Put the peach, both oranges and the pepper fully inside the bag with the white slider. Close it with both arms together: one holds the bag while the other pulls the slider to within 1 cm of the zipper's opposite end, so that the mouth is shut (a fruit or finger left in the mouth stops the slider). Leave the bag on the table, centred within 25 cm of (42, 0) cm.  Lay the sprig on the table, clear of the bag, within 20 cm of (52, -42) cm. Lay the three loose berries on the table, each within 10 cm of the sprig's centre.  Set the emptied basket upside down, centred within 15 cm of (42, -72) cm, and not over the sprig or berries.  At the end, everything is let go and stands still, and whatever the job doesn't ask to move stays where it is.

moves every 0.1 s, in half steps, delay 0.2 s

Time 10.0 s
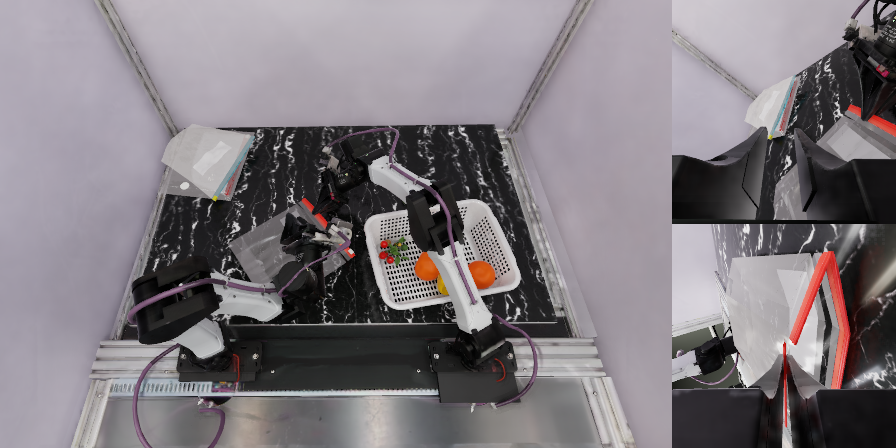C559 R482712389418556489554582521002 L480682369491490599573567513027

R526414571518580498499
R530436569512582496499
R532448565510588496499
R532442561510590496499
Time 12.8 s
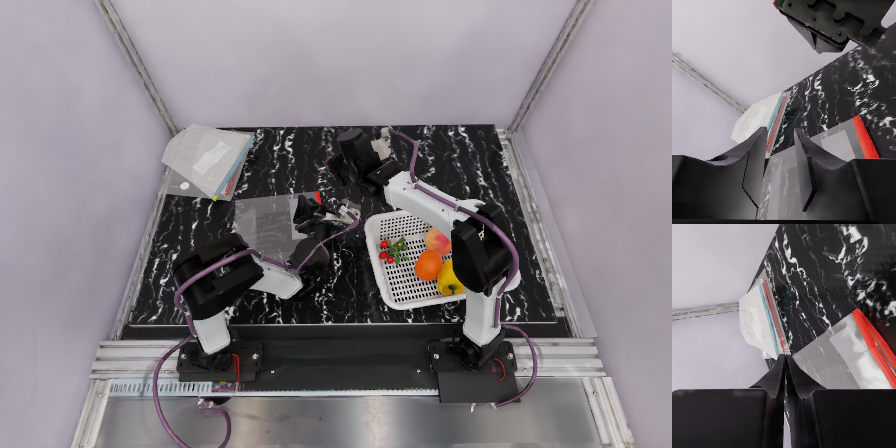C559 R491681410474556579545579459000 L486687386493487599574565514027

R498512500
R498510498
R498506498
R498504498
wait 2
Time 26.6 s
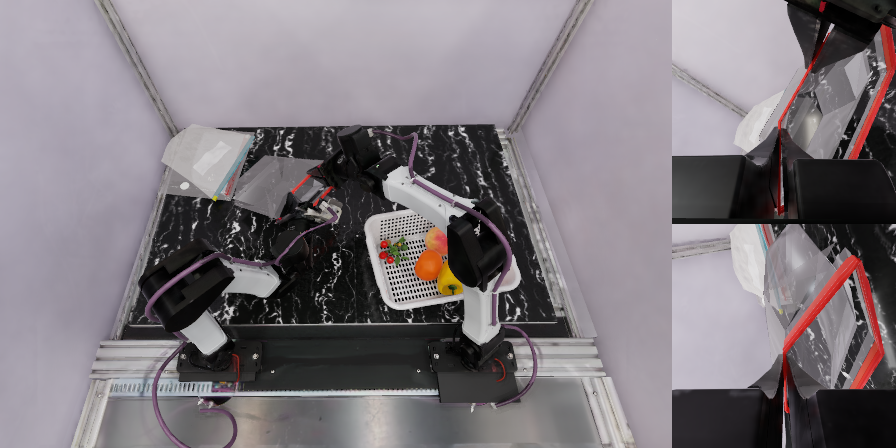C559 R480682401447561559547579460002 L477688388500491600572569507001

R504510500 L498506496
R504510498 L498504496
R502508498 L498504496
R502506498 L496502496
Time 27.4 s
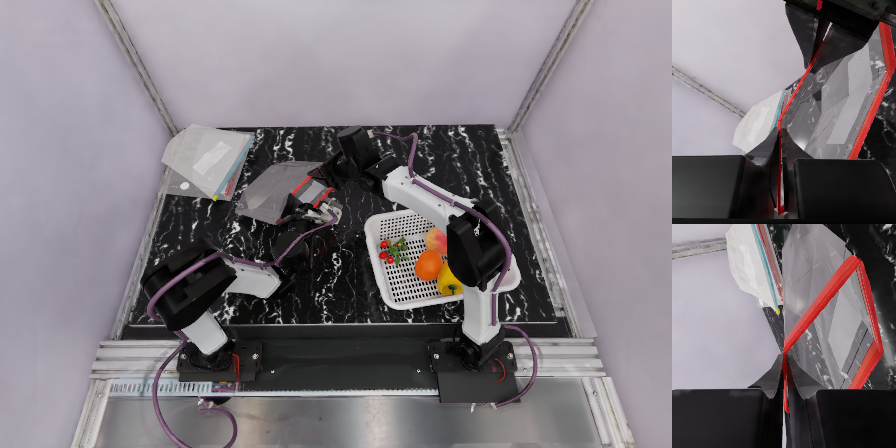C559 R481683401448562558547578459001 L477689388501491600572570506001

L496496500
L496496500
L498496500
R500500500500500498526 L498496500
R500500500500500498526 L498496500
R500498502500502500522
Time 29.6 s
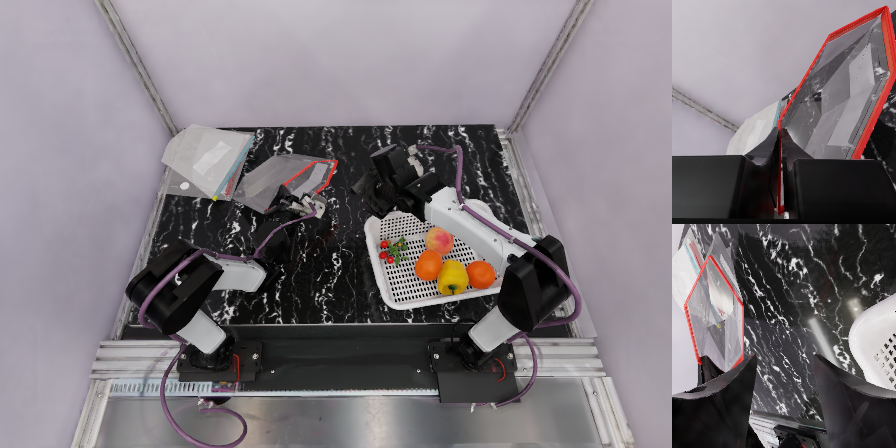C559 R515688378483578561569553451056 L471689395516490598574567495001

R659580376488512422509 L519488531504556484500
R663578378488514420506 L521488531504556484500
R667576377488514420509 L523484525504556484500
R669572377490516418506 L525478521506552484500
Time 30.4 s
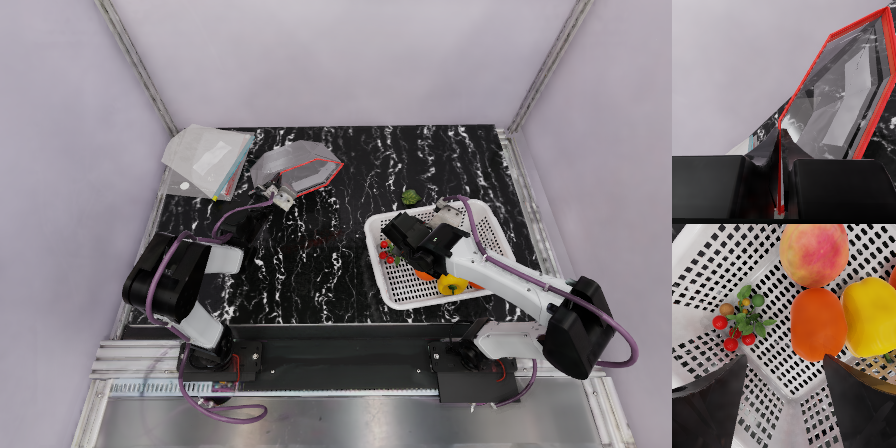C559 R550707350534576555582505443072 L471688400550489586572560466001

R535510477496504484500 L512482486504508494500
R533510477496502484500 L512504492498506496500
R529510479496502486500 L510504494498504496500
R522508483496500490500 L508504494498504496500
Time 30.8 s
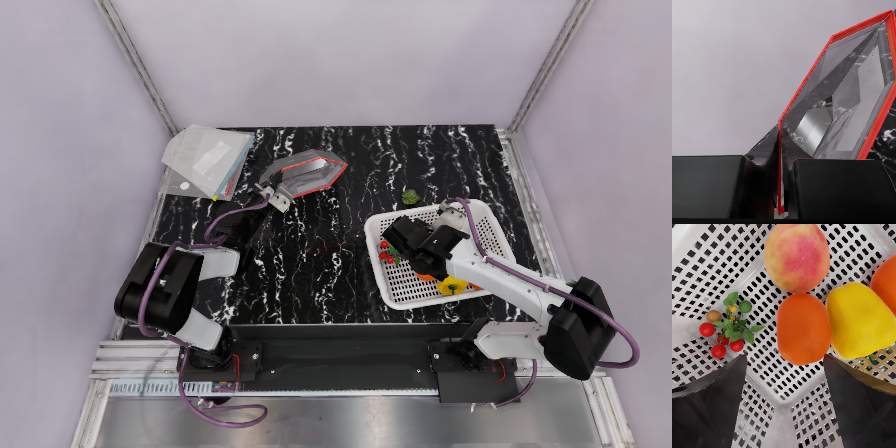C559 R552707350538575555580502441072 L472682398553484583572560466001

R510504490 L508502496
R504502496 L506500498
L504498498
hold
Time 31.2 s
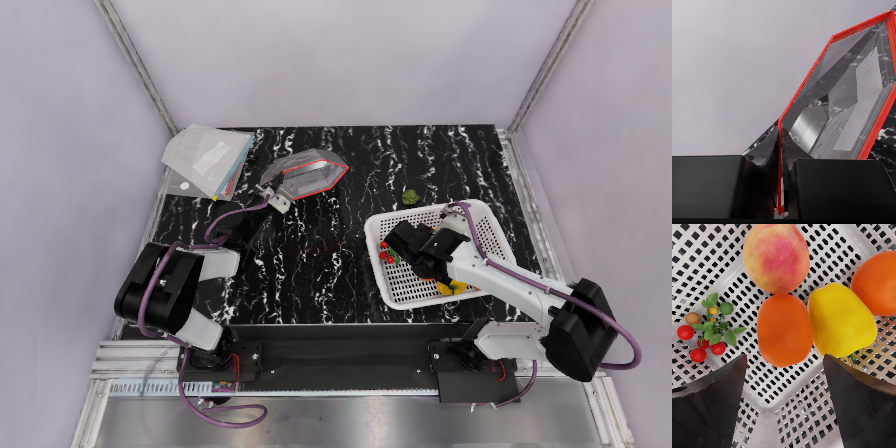C559 R555708347542574553580498440072 L473683397554485583572559464001

hold
hold
hold
hold
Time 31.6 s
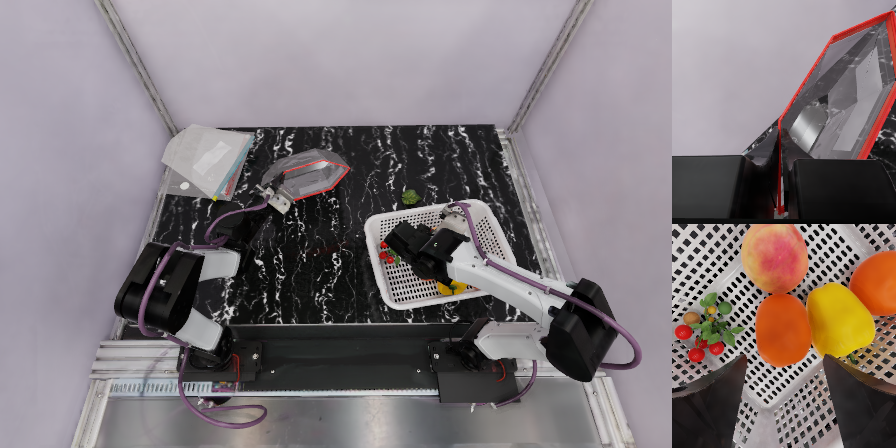C559 R555708347542574553580497440072 L473683396554484583573558464001

hold
hold
hold
hold
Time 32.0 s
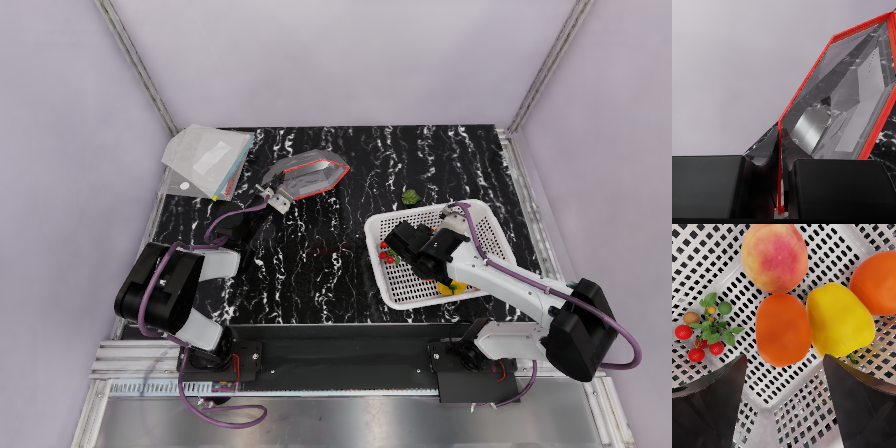C559 R555708347542574553580497440072 L473682396554483582573558464001

R498534512500502504500
R503568522498504506500
R507594528498504506500
R507600536498502506500
R495578534500498508500
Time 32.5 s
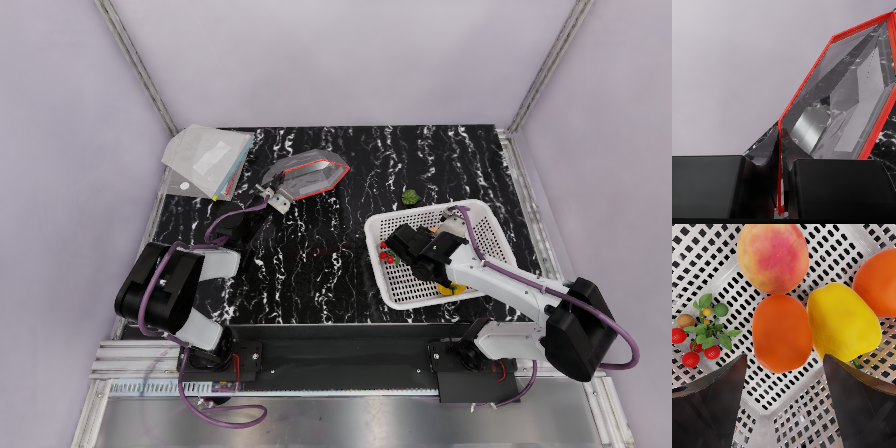C559 R558715348544574552579497439072 L473682397554484582573558464001

R491556528500496508500
R487524522500496508500
R484506514500496506500
R486502508
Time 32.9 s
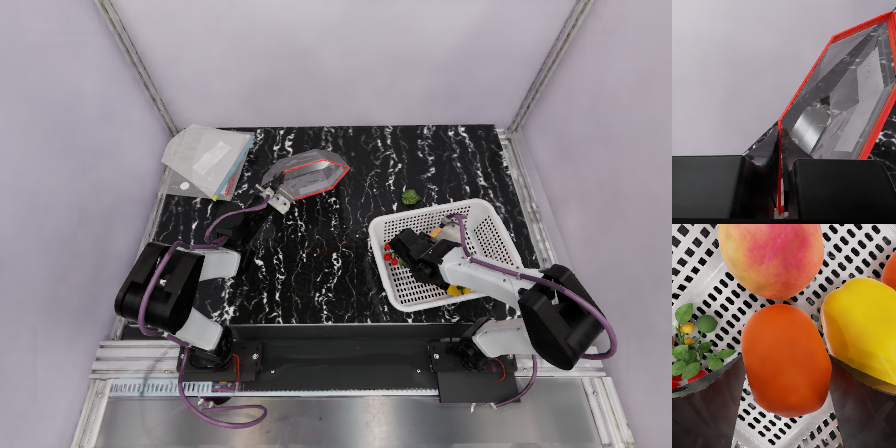C559 R559725351543574552579497438072 L473682397554484582573558464001

R488502504
R490502504498498504495
R490502504498498504495
R490502504498498504490
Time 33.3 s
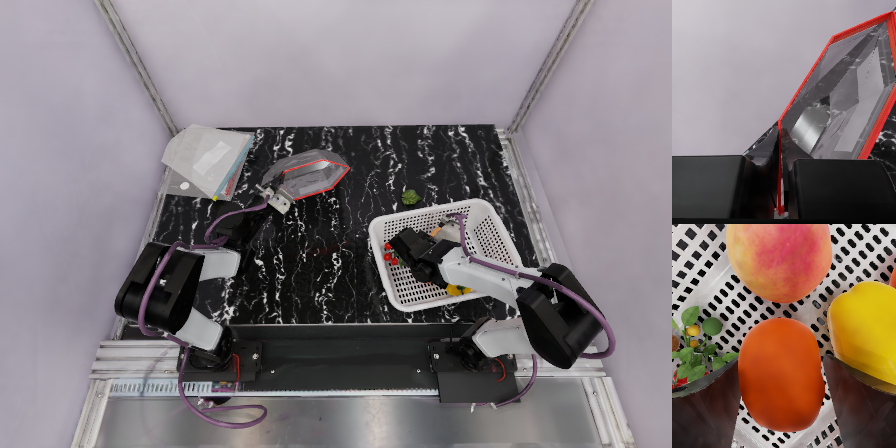C559 R558725352542574552579498439071 L473682397554484582573558464001

R490502502498498504490
R490502502498498504490
R492502502498500504490
R492502502498500504495
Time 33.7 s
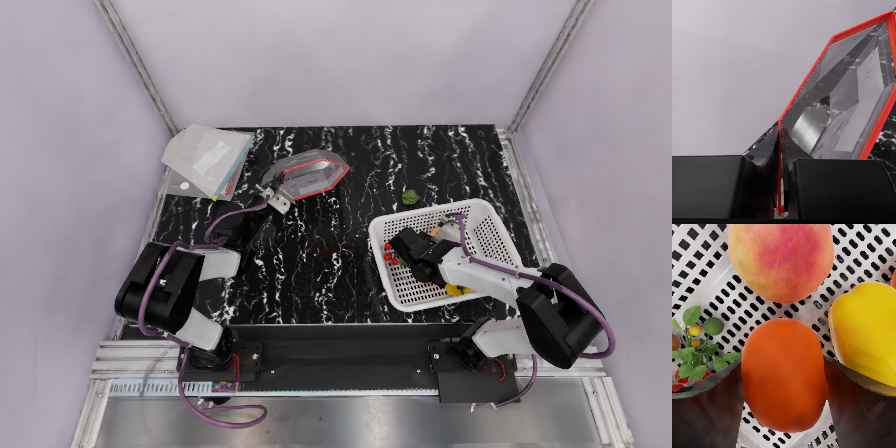C559 R558725352542574553579498439064 L473682397554484582573558464001

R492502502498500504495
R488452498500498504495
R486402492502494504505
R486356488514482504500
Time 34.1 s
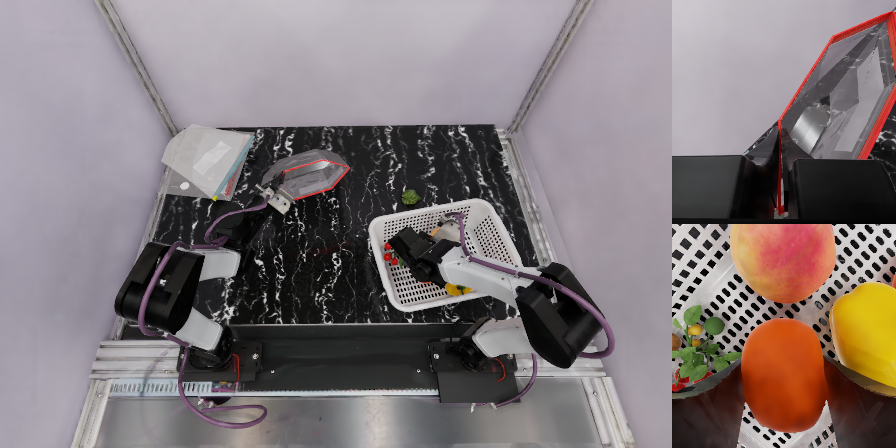C559 R557725352541575552580498440064 L473682397554484582573559464001

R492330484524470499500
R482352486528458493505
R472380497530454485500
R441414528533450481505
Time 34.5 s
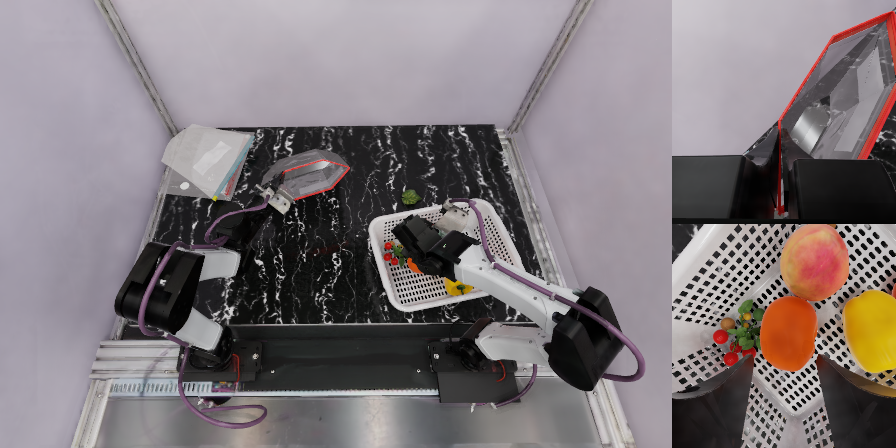C559 R551702353527571565586513450058 L473682397554484582573559464001

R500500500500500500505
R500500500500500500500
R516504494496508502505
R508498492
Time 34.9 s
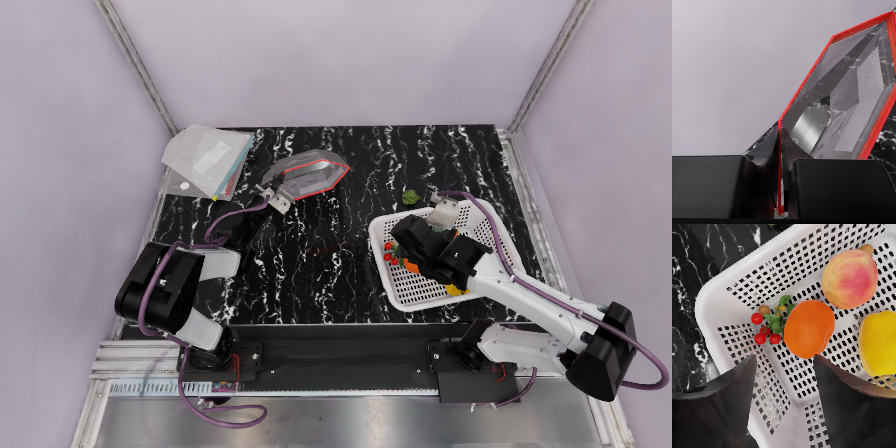C559 R545696353517567572593513466053 L473682397554484582572559464001

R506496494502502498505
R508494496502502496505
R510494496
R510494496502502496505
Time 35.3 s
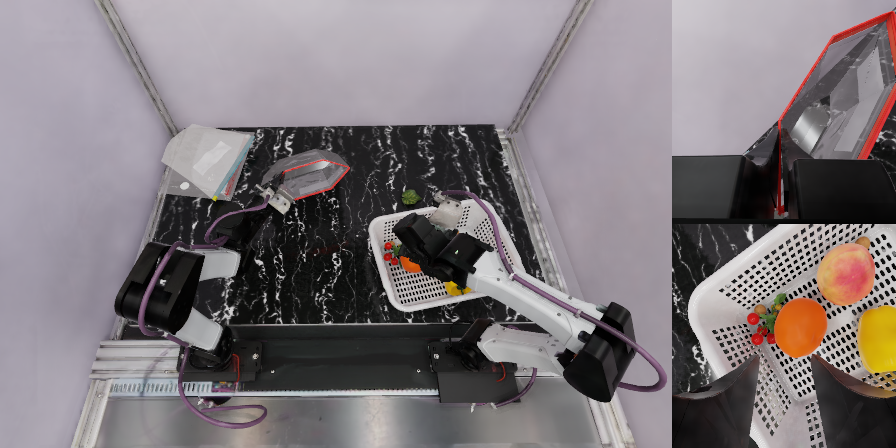C559 R546697352518569570592514464046 L473682397554484582572559464001

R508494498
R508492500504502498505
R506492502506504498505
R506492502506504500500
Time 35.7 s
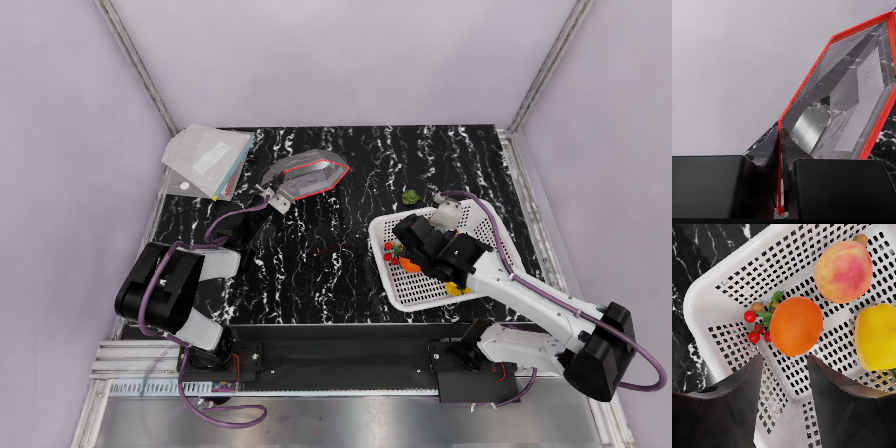C559 R546698351518569570592512464041 L473682397554484582572559464001

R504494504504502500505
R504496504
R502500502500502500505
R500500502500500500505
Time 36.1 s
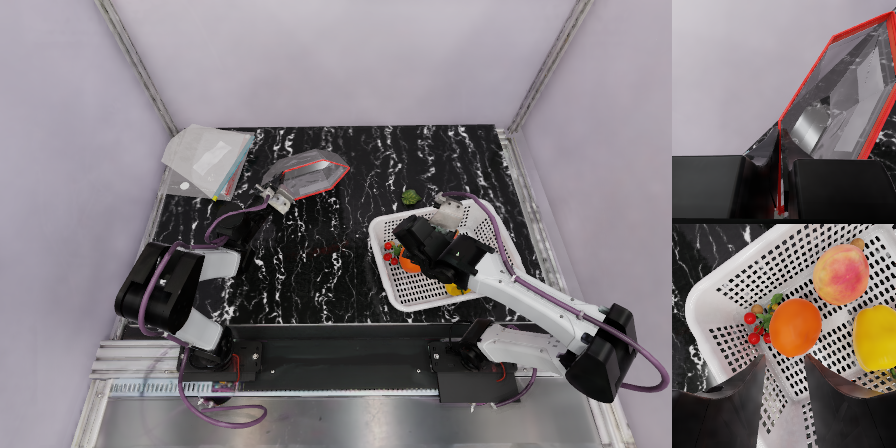C559 R547696352519568571592513463035 L473682397554484582572559464001

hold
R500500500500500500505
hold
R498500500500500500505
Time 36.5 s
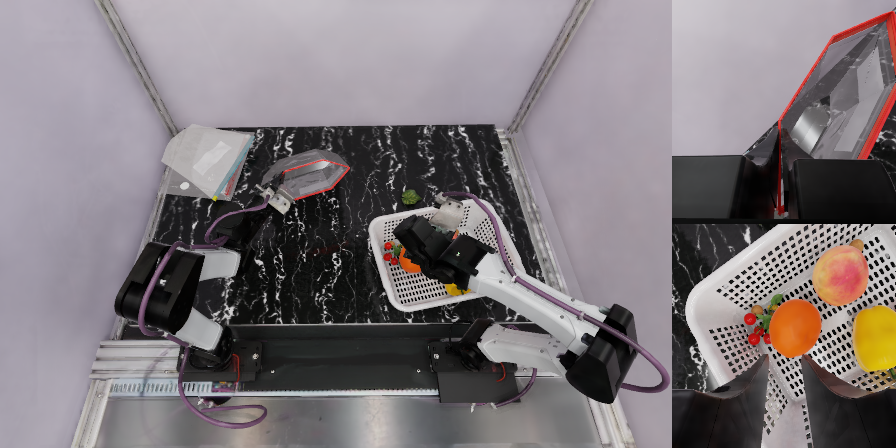C559 R547696352519568571592513463030 L473682397554484582572559464001

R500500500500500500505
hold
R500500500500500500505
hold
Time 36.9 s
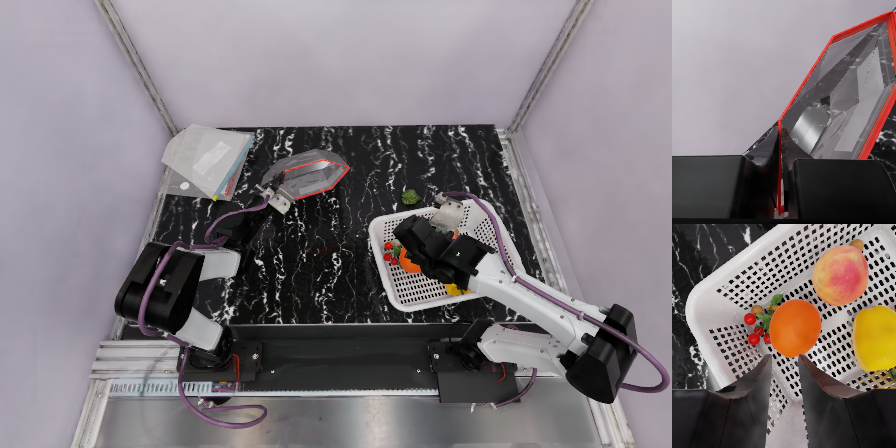C559 R547696352519568571592513463023 L473682397554484582572559464001

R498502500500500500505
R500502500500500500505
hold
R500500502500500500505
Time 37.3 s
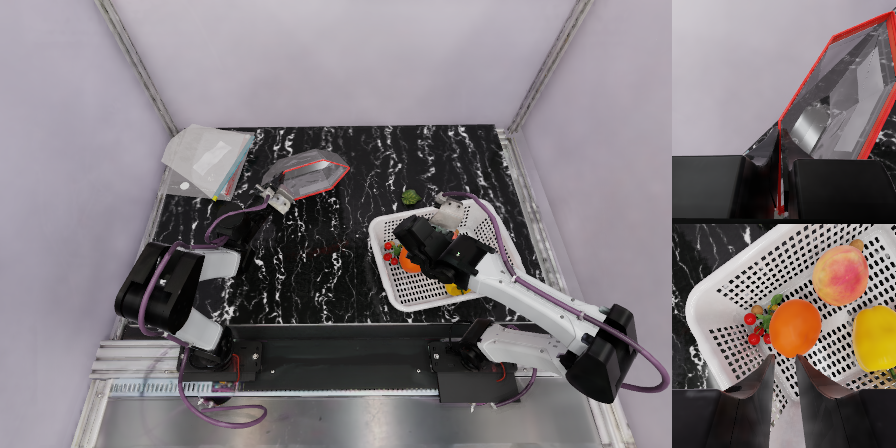C559 R547696352519568571592513463017 L473682397554484582572559464001

hold
R500500500500500500505
R498500500500500500505
hold
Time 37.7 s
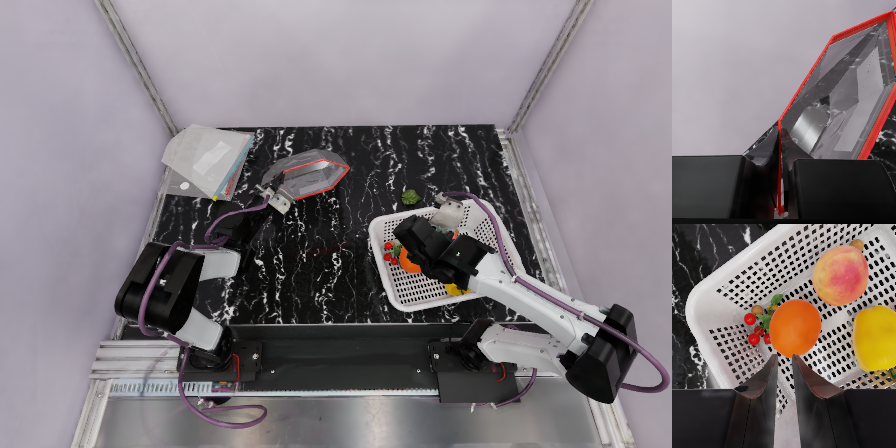C559 R547696352519568571592513463012 L473682397554484582572559464001

R500500500500500500505
hold
R500500502500500500505
R500500500500500500505
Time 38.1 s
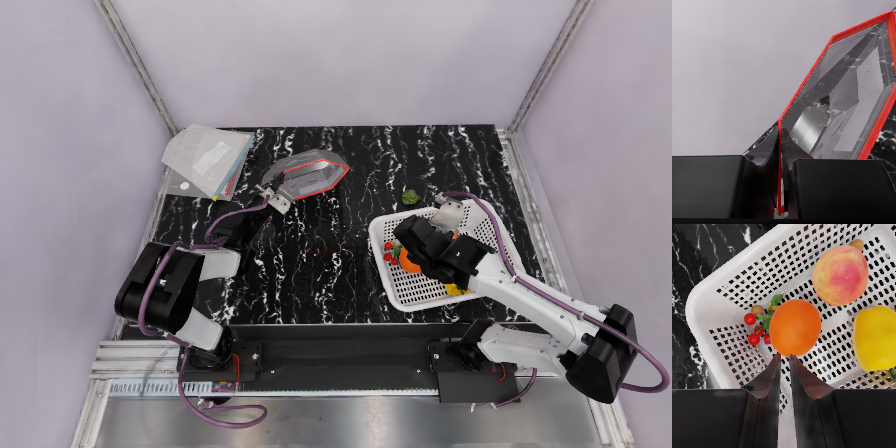C559 R547696352519568571592513463006 L473682397554484582572559464001

hold
R498500500500500500505
hold
R500500500500500500505
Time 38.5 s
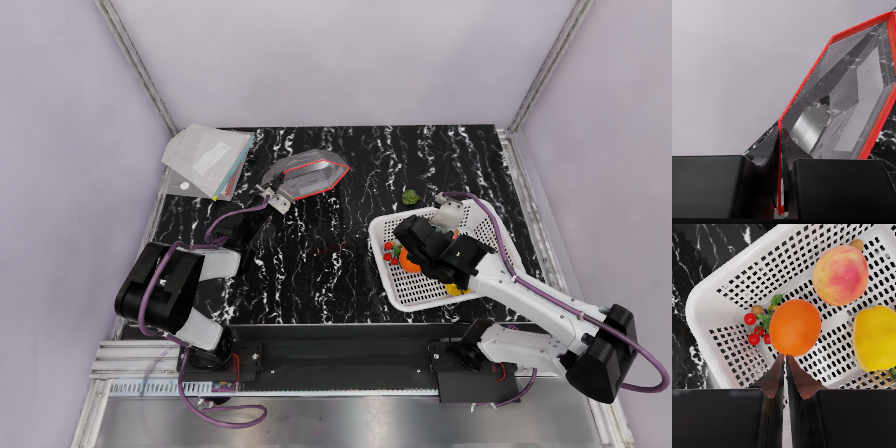C559 R547696352519568571592513463001 L473682397554484582572559464001

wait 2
R518506510498482496515
R537514519496464494515
R551520525494446492527
R547528523492430492516
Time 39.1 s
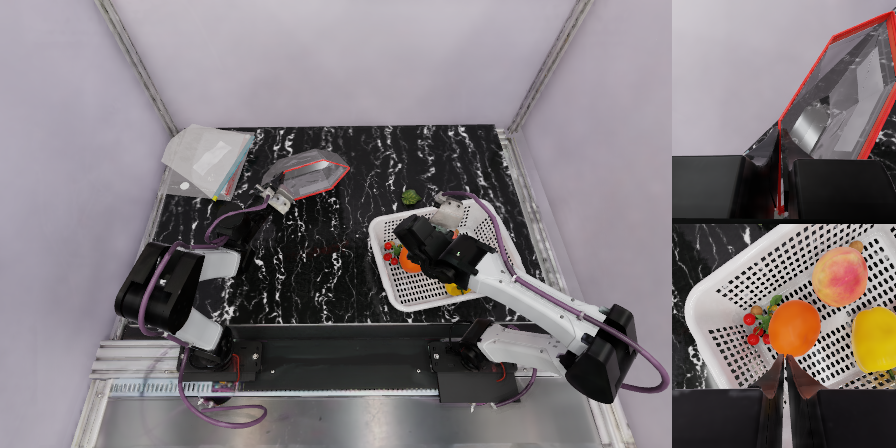C559 R548696353519567571593512464008 L473682397554484582572559464001

R531528523492418490526
R521530525494410490516
R517530526494406492526
R515528526496404494516
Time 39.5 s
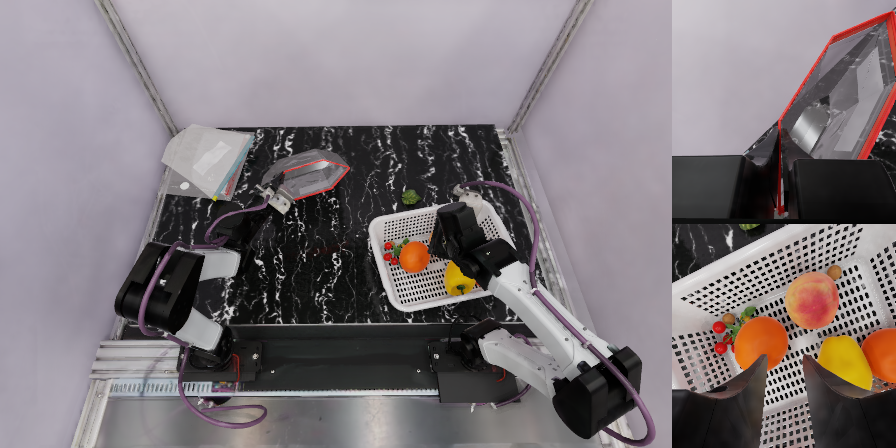C559 R562699356509570571598507481038 L473683397554484582572559464001

R515528528498402494526
R513524528500402496515
R513512532506402498526
R515498540510404500516
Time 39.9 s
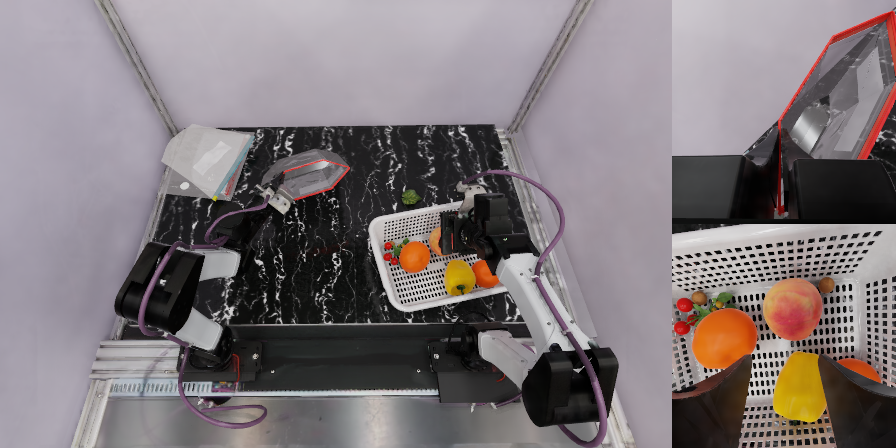C559 R573706358489578562599501515072 L473683397554484582572559464001

R501488528512424504511
R484488514512444506500
R470488499510462510500
R468486497508474510500
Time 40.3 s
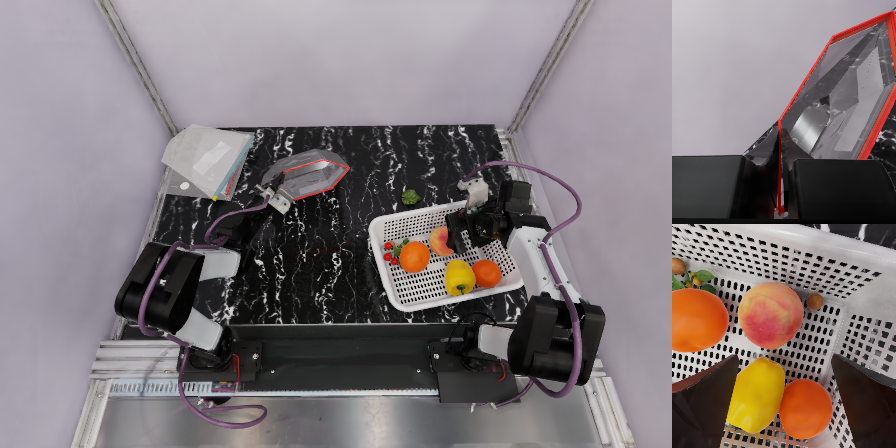C559 R580708363475578557591499542088 L473683397554484582572559464001

R474486499506482512500
R476486499506486512500
R478486501504488512500
R484488500504492510500
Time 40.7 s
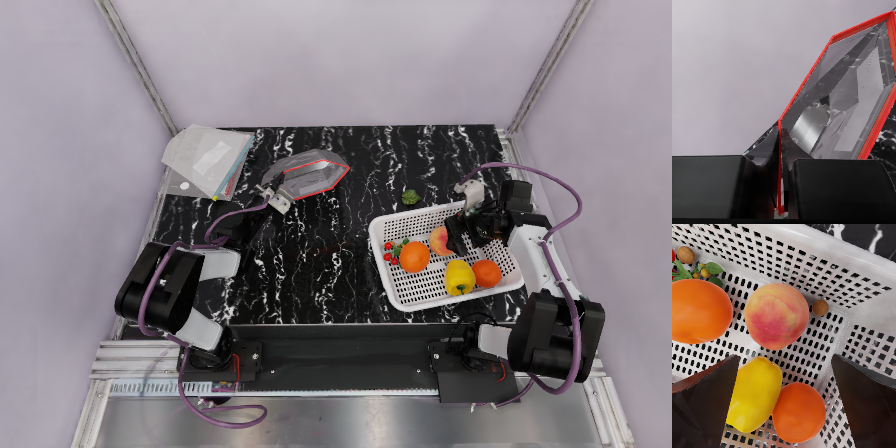C559 R579708363469577555586498551088 L473683397554484582572559464001

R490490502504496506500
R494494500
hold
hold
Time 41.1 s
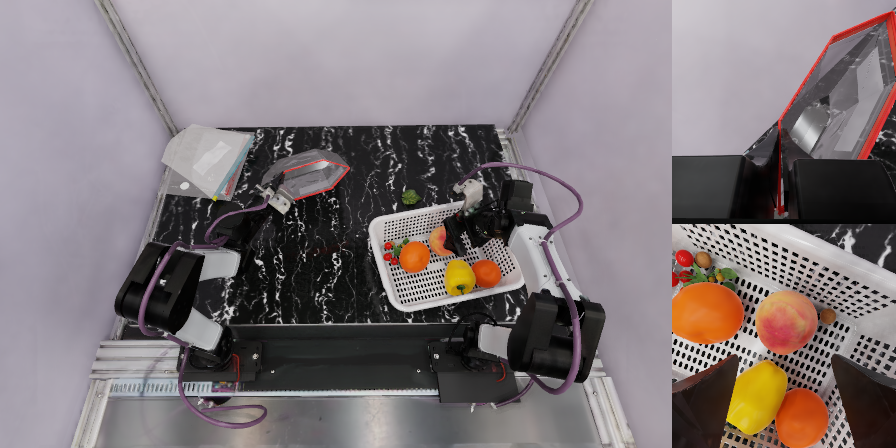C559 R576707363463575555583501555088 L473683397554484582572559464001

hold
hold
hold
hold
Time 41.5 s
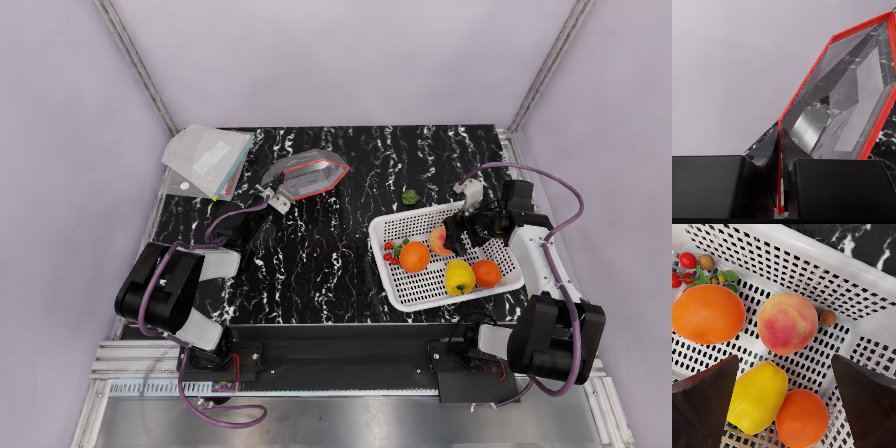C559 R576706363463574556583501555088 L473683397554484582572559464001

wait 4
R496528508
R492554518502502498500
R489576524
R489586524
R495564524
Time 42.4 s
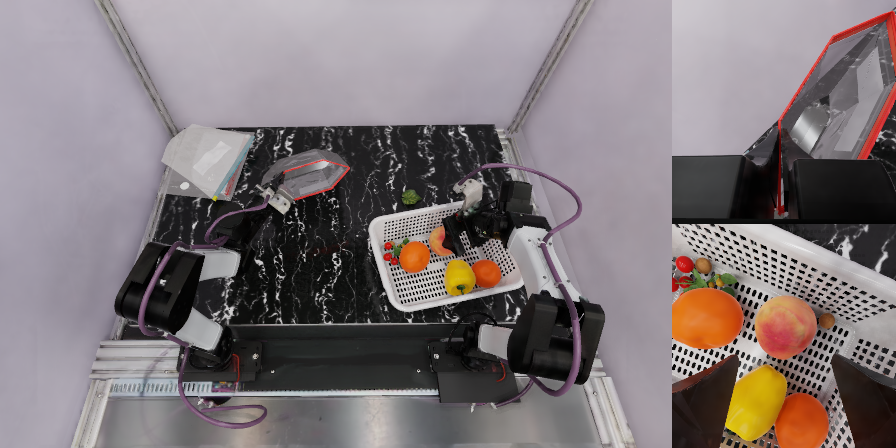C559 R575710364463574556584501555088 L473683397554484582572559464001

R497548526506504496500
R499540524506504496500
R496542518
R496542514
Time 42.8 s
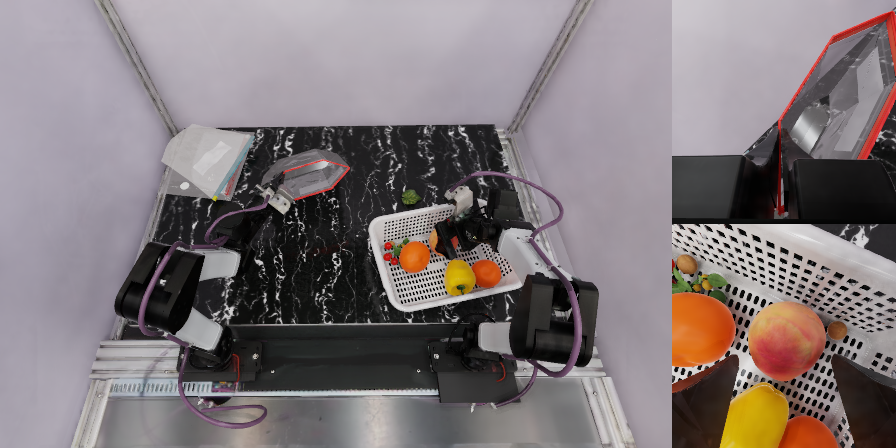C559 R574718367463574557584500554088 L473683397554484582572559464001

R498534510
R498530508
R498530506
R498534504
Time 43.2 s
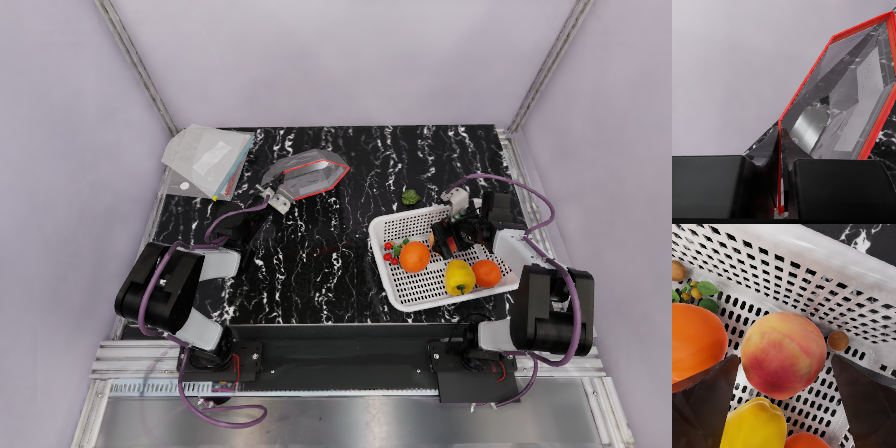C559 R573721369464573558584499554088 L473683397554484582572559464001

R498532500
R500524496
R502514494
R502512494
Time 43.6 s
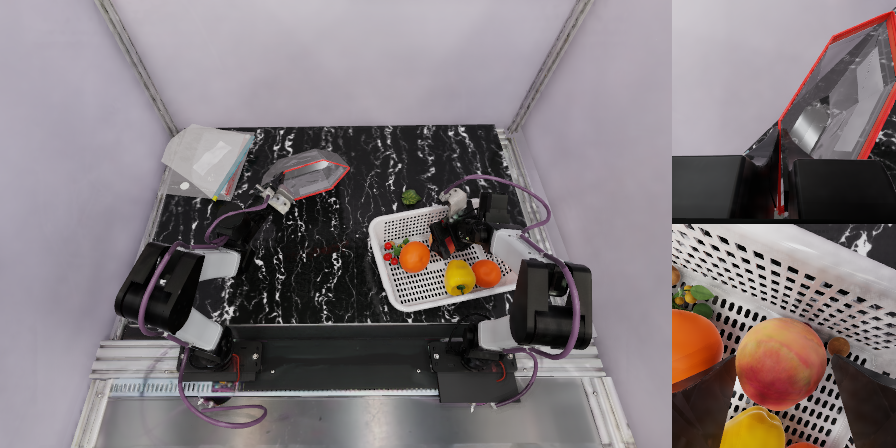C559 R573723370464573558585499553088 L473683397554484582572559464001

R502512494
R502512494496500496495
R502512494498500496495
R502512494498500496490
R502512494498500498490
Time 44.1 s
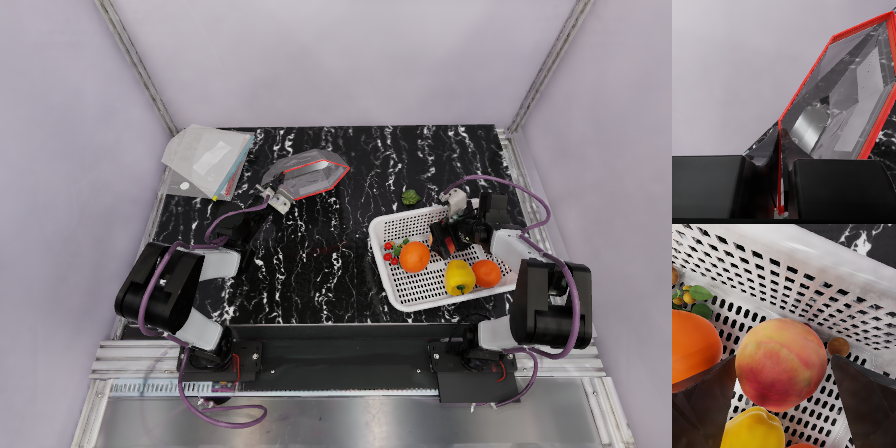C559 R573724370464573558585499553085 L473683397554484582572559464001

R500508496498500498490
R500506498498500500490
R500506498498500500490
R500504498498500500495
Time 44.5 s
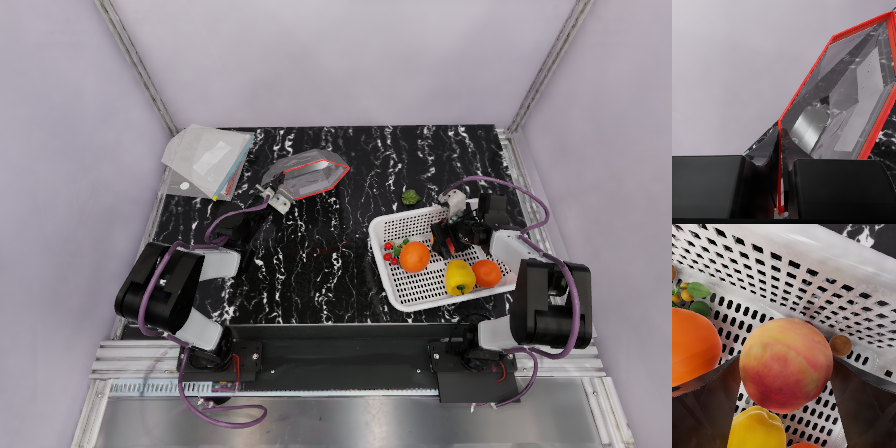C559 R573724369465574558585499553077 L473683397554484582572559464001

R500504498498500500495
R500504498498500500495
R500504498498500500505
R500504498
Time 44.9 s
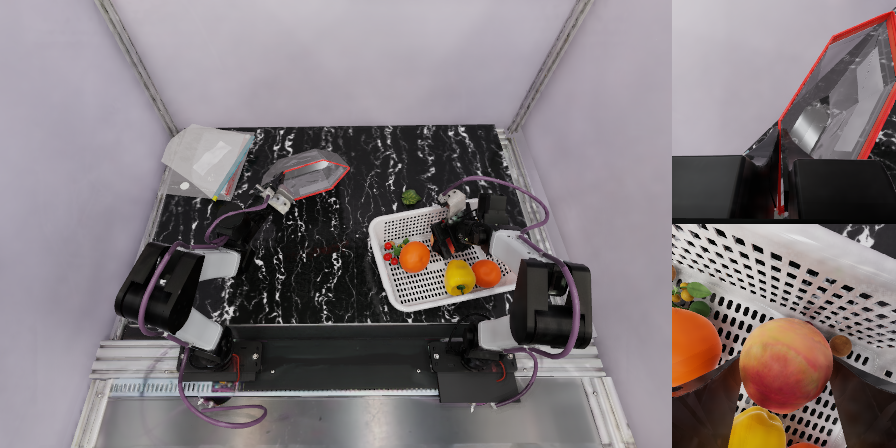C559 R573724369465574558585499553076 L473683397554484582572559464001

R500504498
R500504498
hold
R500504498
R500504498
R500504498
R500504496
R500504496
R502504496
R502504496
R502454490498496502500
R502406482500494504500
R499358478512492514500
R498316486533490525500
R464322495543490531500
R428348500541488535500
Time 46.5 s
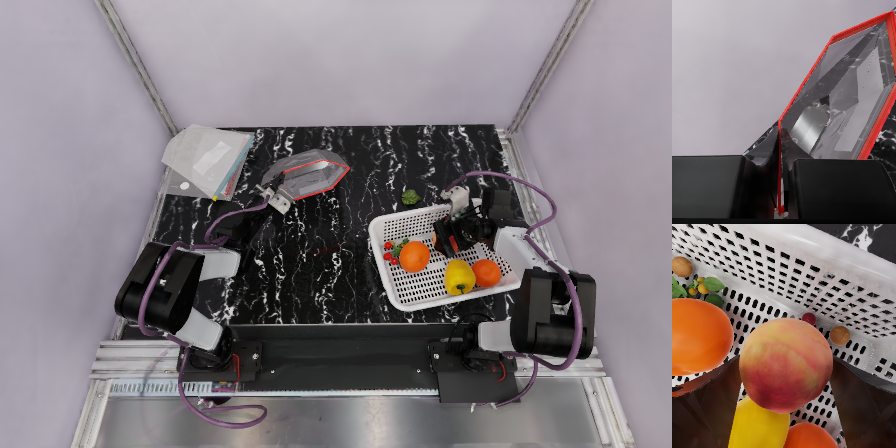C559 R573716367464574557584500553076 L473683397554484582572559464001

R374386509533486533500
R345404522531488533500
R333414537533494531500
R343418544533504529500
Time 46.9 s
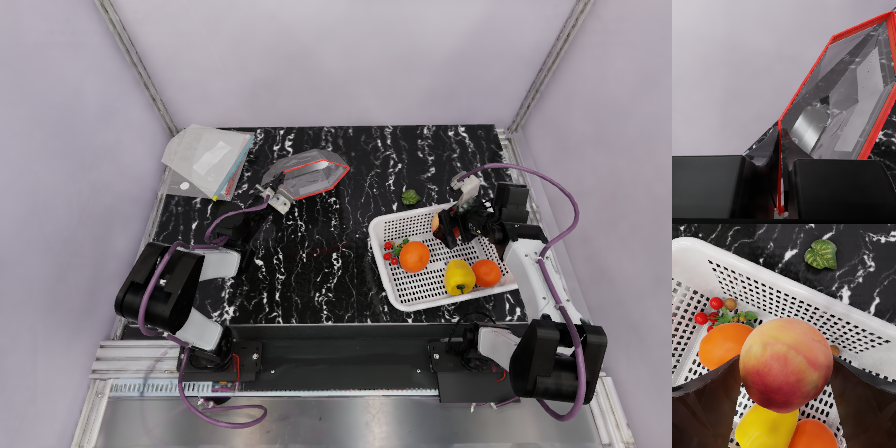C559 R560697368450557566580501560076 L473683397554484582572559464001

R353414556535512529500
R358408564537516531500
R358406568537516531500
R356394570541516533500
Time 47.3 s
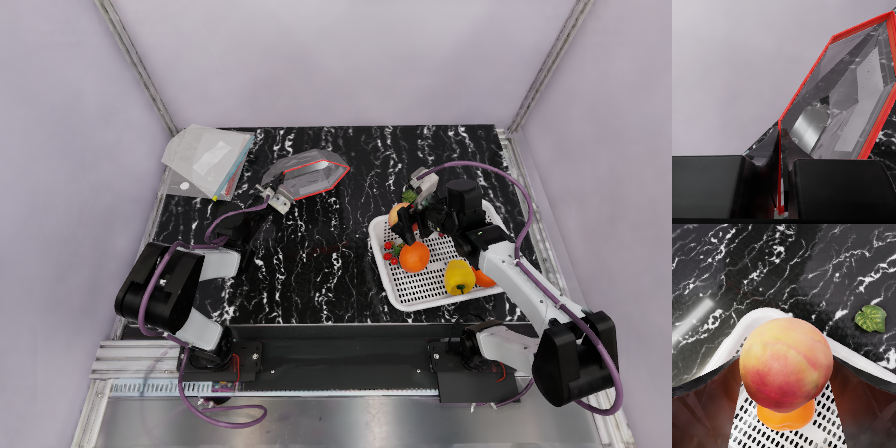C559 R534694370442547567576503565076 L473683397554484582572559464001

R352374574545516537500
R348358576549514541500
R346350574549514543500
R346352570547512543500
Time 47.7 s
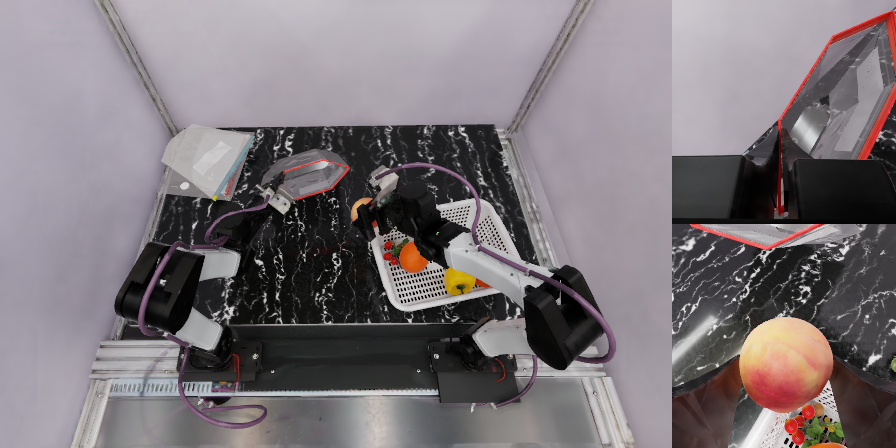C559 R513693374440539570576502565076 L473683397554484582572559464001

R395368555539512537500
R447382539531510531500
R491396528525510527500
R503402526521510523500
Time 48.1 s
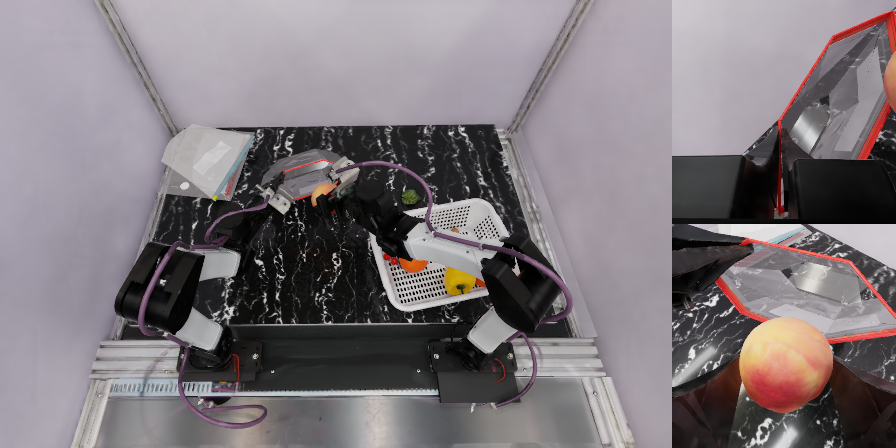C559 R490687381437523574576501565076 L473683397554484582572559464001

R503410522519508522500
R502416518517506520500
R500420516514504518500
R502432510512502514500
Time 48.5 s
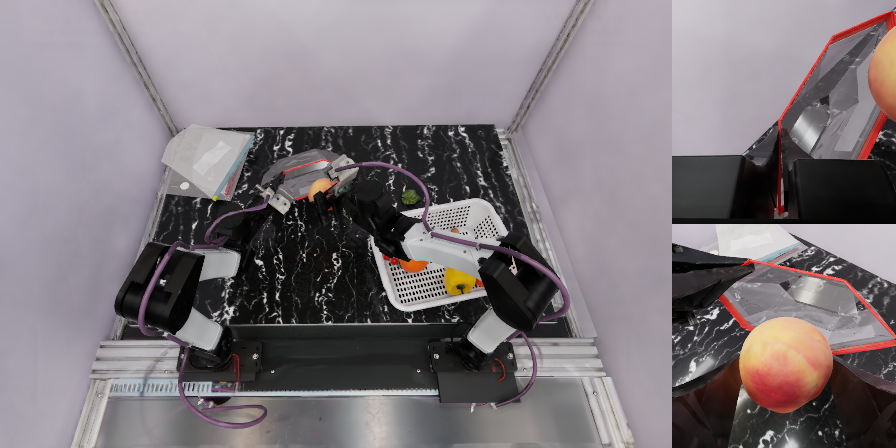C559 R490684382438519577578501562076 L473683397554484582572559464001

R502452504508500510500
R502478498
hold
R498516498
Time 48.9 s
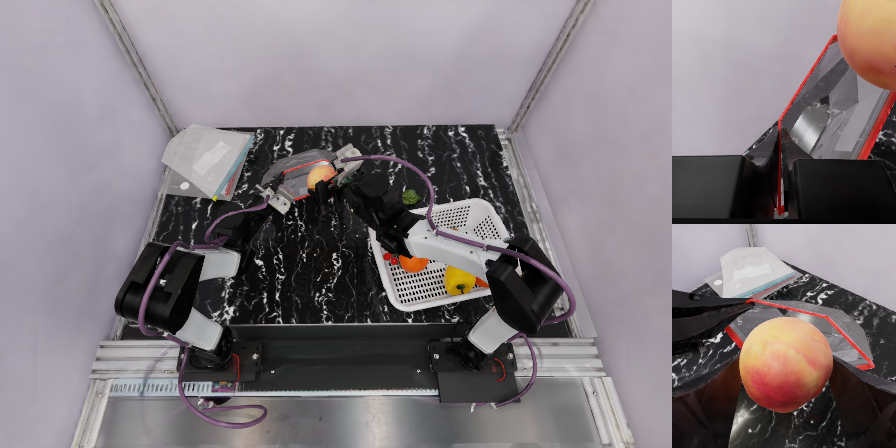C559 R490673385439508579579503561076 L473683397554484582572559464001

R498518498
R498518498
R500518498
R500516500
R500516500
R500516500
R498516498
R498514498
R498512498
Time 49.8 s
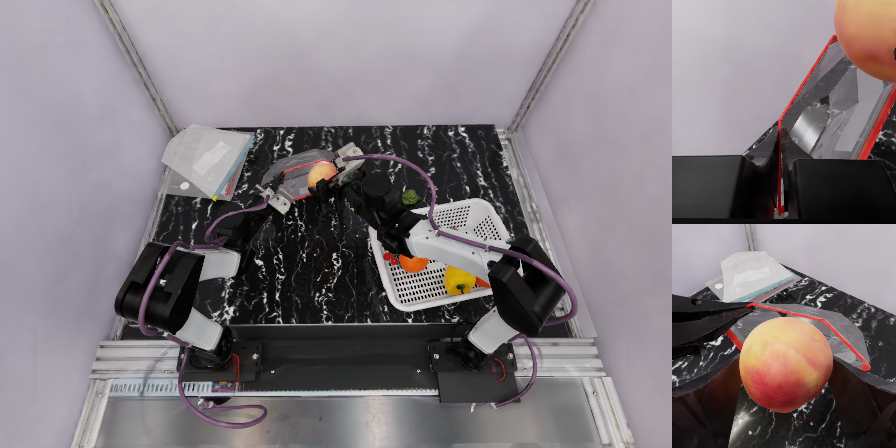C559 R490673385439508579579503561076 L473683397554484582572559464001

R498510500
R498508500
R498506500
hold
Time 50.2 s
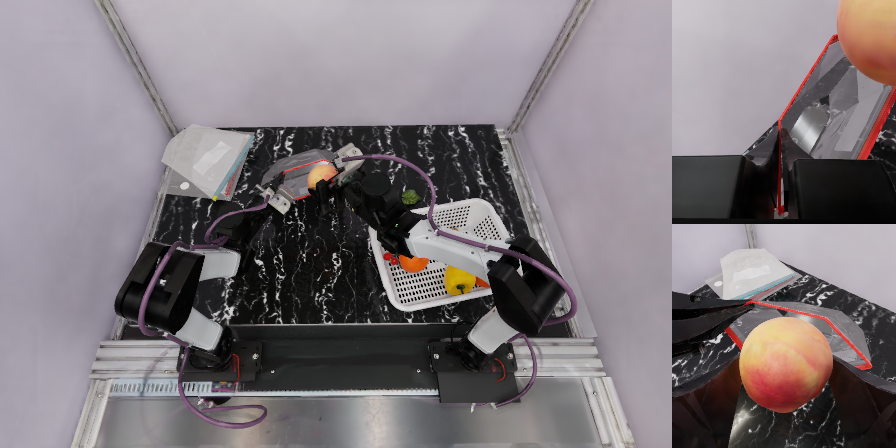C559 R490674385439509579579503561076 L473683397554484582572559464001

hold
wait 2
R480512511502504500500
R459526521502506502500
R445538536504506502500
